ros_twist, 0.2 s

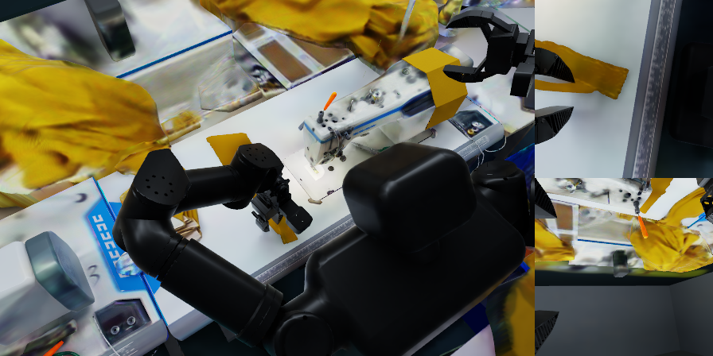R 313 -346 460, 81 49 -32, 33 6 94, 94. L 329 62 31, 0 -1 -100, -15 99 -1, 28. Camera -87 334 1053, 45 -28 -85, -53 -85 0

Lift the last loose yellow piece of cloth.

right_twist: {linear: {x: 0.000, y: 0.000, z: 0.000}, angular: {x: 0.00, y: 0.00, z: 0.00}}
right_gripper: {position: 0.094}
left_twist: {linear: {x: 0.000, y: 0.000, z: -0.025}, angular: {x: 0.00, y: 0.00, z: 0.00}}
left_gripper: {position: 0.026}
